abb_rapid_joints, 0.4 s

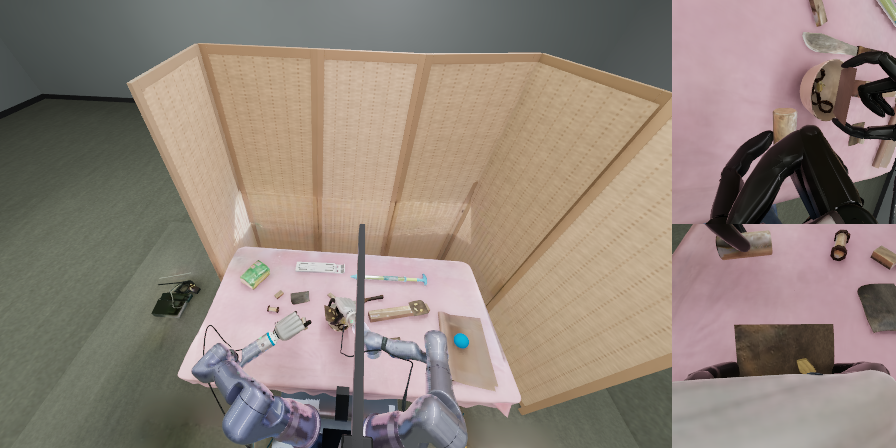R joints 59 -107 39 -89 -13 52 -60, 421 69 104, -16 71 -69, 98 21 -1, 73, tips -13 82 129, -22 142 139, -28 80 91, -40 81 72, -56 80 65. L joints -34 -96 8 -49 110 96 15, 360 180 128, 20 -55 -81, 28 -76 58, 21, tips 28 95 109, 52 117 129, 42 81 77, 52 80 59, 66 80 48. Camera -103 27 1233, 69 4 -72, 8 -100 2
T_ROB_R: MoveAbsJ [59.3,-107.0,39.1,-88.9,-12.9,51.5,-60.5], vmax, fine, tool0;
T_ROB_R: g_MoveTo 73.3;
T_ROB_R: Set_thumb [-13.3,81.7,129.3];
T_ROB_R: Set_index [-22.5,142.1,139.1];
T_ROB_R: Set_middle [-28.5,79.5,90.5];
T_ROB_R: Set_ring [-39.8,81.1,72.1];
T_ROB_R: Set_little [-56.5,79.7,65.4];
T_ROB_L: MoveAbsJ [-33.9,-96.2,8.1,-49.2,109.9,96.1,15.1], vmax, fine, tool0;
T_ROB_L: g_MoveTo 20.9;
T_ROB_L: Set_thumb [28.3,95.1,108.6];
T_ROB_L: Set_index [51.7,117.4,128.8];
T_ROB_L: Set_middle [41.8,81.3,76.5];
T_ROB_L: Set_ring [51.7,80.1,58.8];
T_ROB_L: Set_little [65.8,80.4,48.1];

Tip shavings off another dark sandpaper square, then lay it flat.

T_ROB_R: MoveAbsJ [41.6,-108.8,47.6,-81.0,-27.2,21.5,-44.5], vmax, fine, tool0;
T_ROB_R: g_MoveTo 56.9;
T_ROB_R: Set_thumb [-13.3,81.5,129.4];
T_ROB_R: Set_index [-22.4,142.6,139.0];
T_ROB_R: Set_middle [-28.5,79.5,90.6];
T_ROB_L: g_MoveTo 0.0;
T_ROB_L: Set_index [51.7,117.3,128.8];
T_ROB_L: Set_middle [41.7,81.3,76.5];
